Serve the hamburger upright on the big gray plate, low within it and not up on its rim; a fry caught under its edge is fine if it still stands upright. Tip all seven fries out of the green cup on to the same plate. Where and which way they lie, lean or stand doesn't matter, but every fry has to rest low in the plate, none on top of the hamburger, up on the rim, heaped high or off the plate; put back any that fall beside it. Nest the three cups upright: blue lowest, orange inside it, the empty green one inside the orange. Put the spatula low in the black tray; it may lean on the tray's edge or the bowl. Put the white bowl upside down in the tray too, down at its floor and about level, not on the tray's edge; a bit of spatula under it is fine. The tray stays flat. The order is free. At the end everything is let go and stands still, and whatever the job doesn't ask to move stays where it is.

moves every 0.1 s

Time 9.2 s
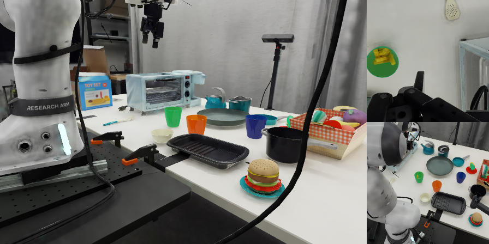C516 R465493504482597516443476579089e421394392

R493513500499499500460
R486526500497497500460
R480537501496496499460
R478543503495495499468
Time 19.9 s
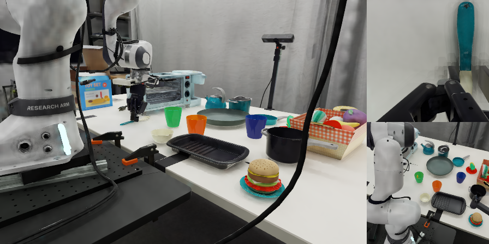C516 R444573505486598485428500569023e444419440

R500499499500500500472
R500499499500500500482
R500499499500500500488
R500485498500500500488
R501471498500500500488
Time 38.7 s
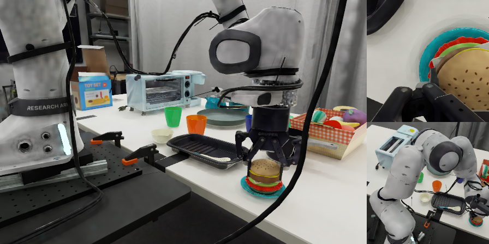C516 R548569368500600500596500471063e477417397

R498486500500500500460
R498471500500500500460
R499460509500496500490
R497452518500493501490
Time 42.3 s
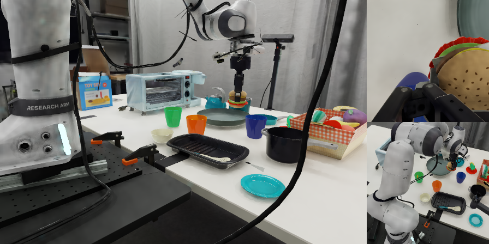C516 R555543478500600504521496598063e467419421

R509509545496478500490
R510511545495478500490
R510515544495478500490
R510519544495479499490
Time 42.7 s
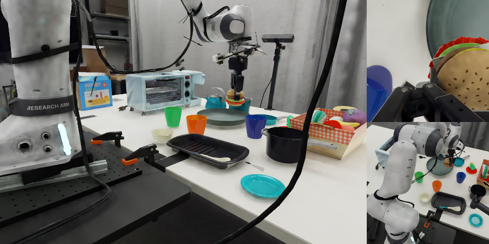C516 R556545491499600503500497600063e471425426

R510527541496481499490
R510533537496482499490
R509528525496488499490
R509529519496490499490
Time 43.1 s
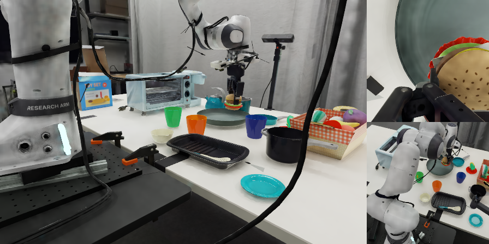C516 R557552502499600504485496599063e474434431

R508528515496492499490
R507526513496492499490
R505520510496494499490
R504519506496496499490
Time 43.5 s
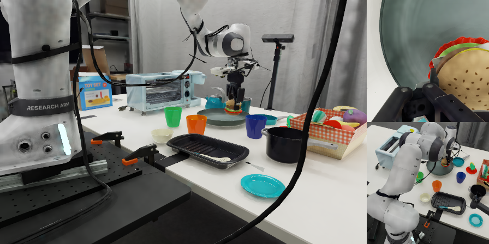C516 R558559505499600503479496598063e477440434

R504517503496497499490
R503516501496498499490
R503515501496498498490
R503514501496499498490
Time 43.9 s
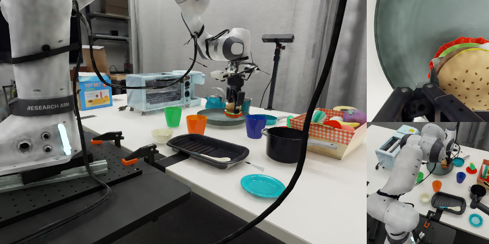C516 R558563505498600503478497598063e478443435

R503514501496499498490
R503514502497499498490
R503514502497499498490
R504511502497499497490
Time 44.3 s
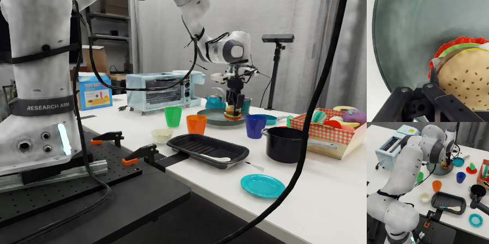C516 R558566505497600502478497598063e478445435

R504508502497499497490
R504506503497499497490
R504504502497499497490
R504504502497499497490
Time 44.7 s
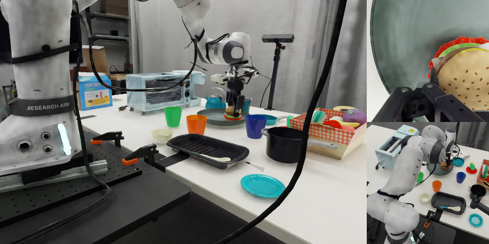C516 R558566505498600502478497597063e478446435

R503504502497499497490
R503504502497499498490
R502503501
R502502499
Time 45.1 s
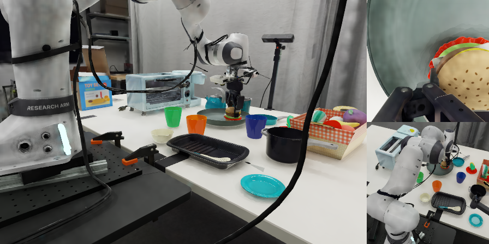C516 R558567506499600501476499597063e478447436

R502500498
R501499497
R500499497
R499499498
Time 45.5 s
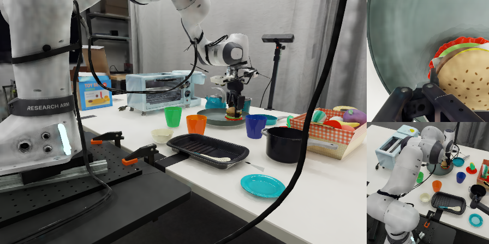C516 R559567506500600500477500597063e478448437

R498499499
R498499500
hold
hold
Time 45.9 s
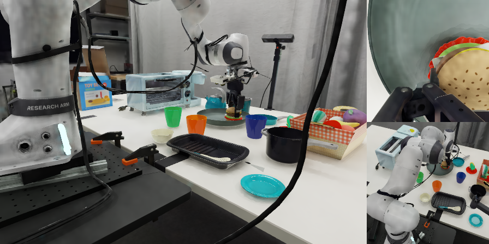C516 R559567506500600499477501597063e478448437

hold
hold
R500500499501500500526
R500499499501500500526
R500485499501500500526
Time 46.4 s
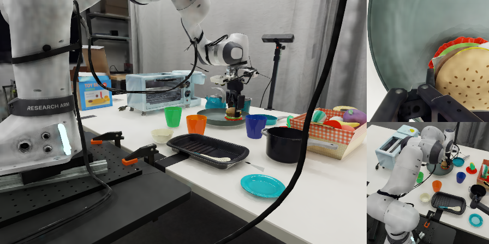C516 R559567506500600499477501597075e478447437

R500472499501500500518
R492463492501498500509
R484460483500496500500
R473465472500493501500
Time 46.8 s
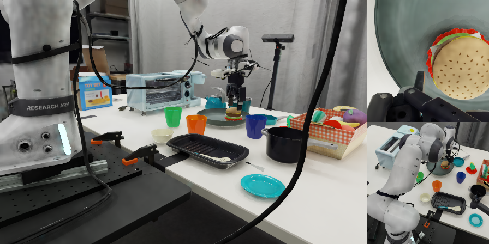C516 R559559506501600500476500597088e476442435

R465471463499490501500
R460480457500488501500
R459486454500487501500
R457491453501486500500
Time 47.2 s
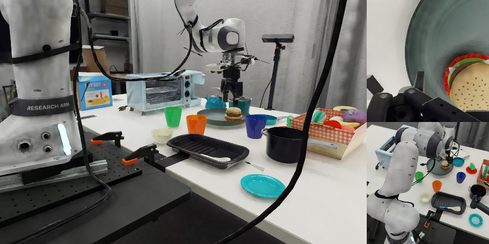C516 R552554497500600498468502595088e472431431

R457492453501486500500
R456492455502486500500
R455492456502486500500
R455491457503486500500
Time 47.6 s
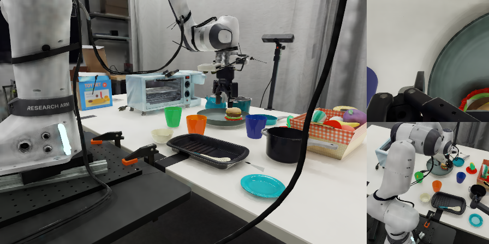C516 R542554485499600498458502591088e467421425

R455491458503486500500
R455490458503486500500
R456490458502486499500
R456490458502486499500
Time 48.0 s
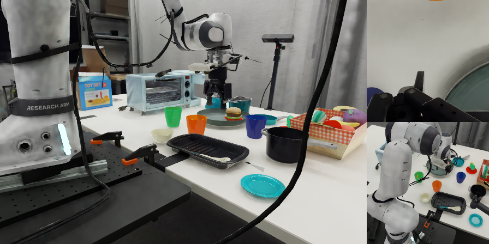C516 R533553475499600498449501586088e462413419

R456490459502486499500
R466491470503489499500
R469491472503489499500
R472492474503489499500
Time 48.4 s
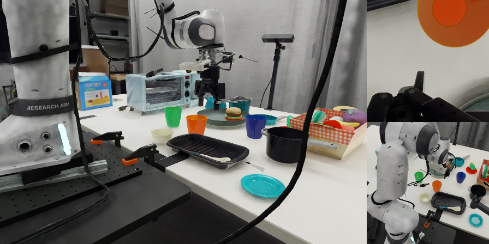C516 R525552466498600498442501581088e457408414

R473493474503490499500
R478494480502492498500
R480494483502493498500
R482494485502493498500
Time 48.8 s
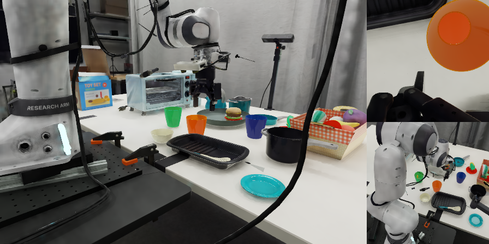C516 R520552461498600498438501578088e454405411

R483495486503493498500
R485495486503493498500
R486495487502494499500
R486494487502494499500
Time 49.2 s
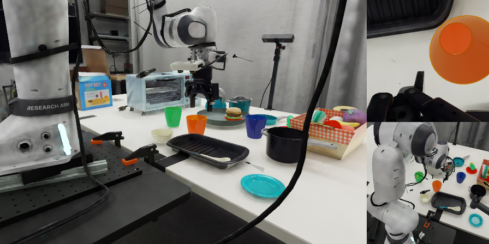C516 R517551458499600498435501576088e452404409

R487494488502494499500
R487495489502494499500
R489495491503495498500
R491496494503496498500
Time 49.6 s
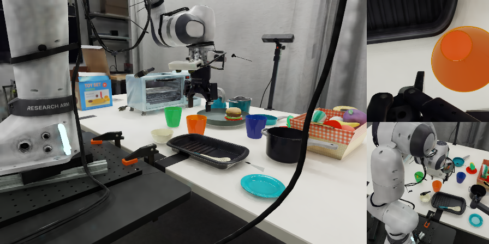C516 R516551456498600498433501575088e451403408

R492496495503497498500
R493496496502497499500
R494496496502497499500
R494496496502497499500
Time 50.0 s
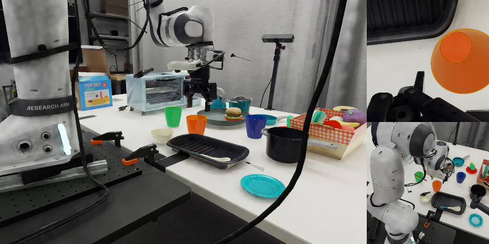C516 R515551456499600498433500574088e450403408

R495496496502497499500
R496497497
R497498499
hold
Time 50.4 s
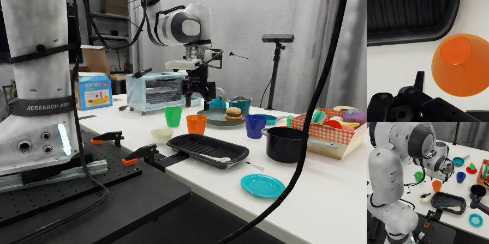C516 R514550455500600500431500572088e449401406

hold
R501501502
R501502502
R501502501
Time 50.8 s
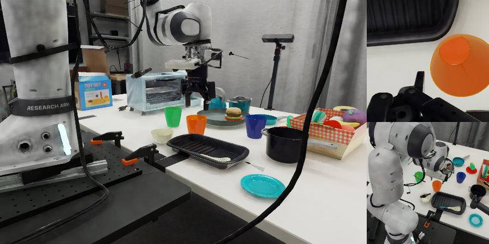C516 R513550455500600500431500572088e449401406

R501502501
R501502501
R501502501
R501502501
R501502501
R501510501
R501516502
R501521502
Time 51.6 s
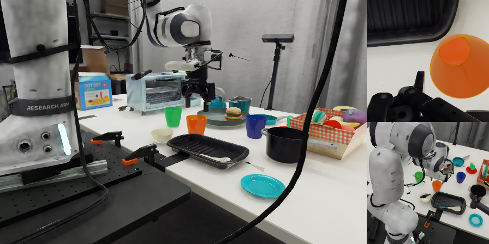C516 R513551455500600500431500572088e450402407

R501521501
R501519502
R502515502
R502512502
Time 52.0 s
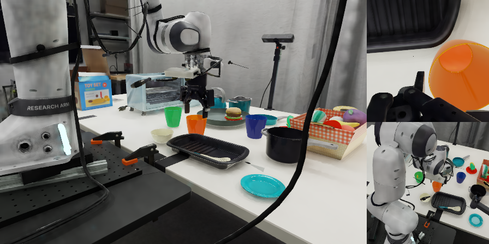C516 R513557455499600500431499573088e453404409

R503511503
R503511503
R503510503
R503507503
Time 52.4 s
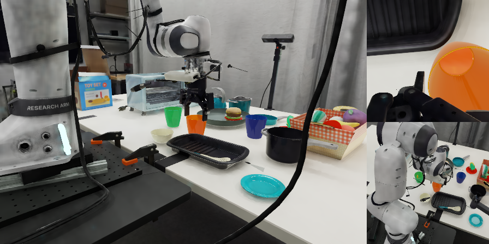C516 R513559455499600500431499573088e455405410

R504505503
R504502503
R504501503
R503501502
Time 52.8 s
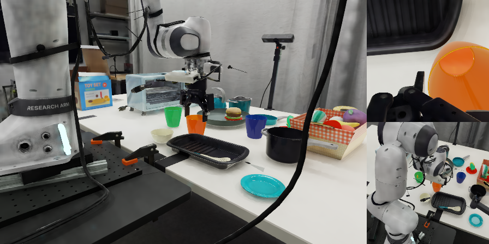C516 R513560455499600501431499573088e455406410

R503501502
R502502501
R502501501
hold
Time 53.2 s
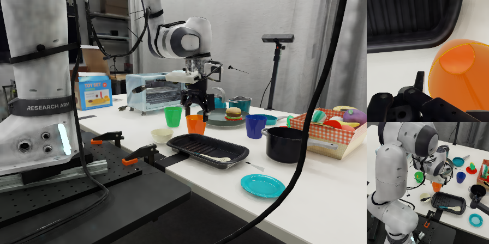C516 R513560456499600501431499573088e456406411

hold
hold
hold
R500500498
